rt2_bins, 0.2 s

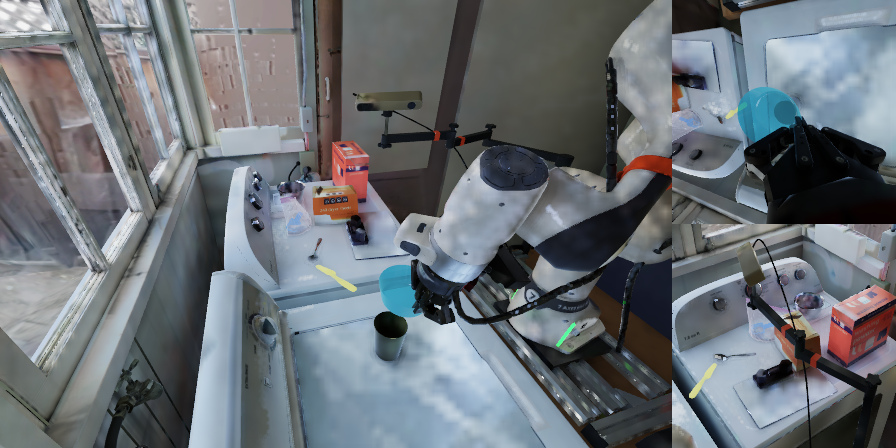R 365 13 212, 2 -29 -96, 2 96 -28, 3. Camera 619 348 665, -21 -81 -55, -97 25 0

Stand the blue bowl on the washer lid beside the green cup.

0 132 150 122 128 129 128 255
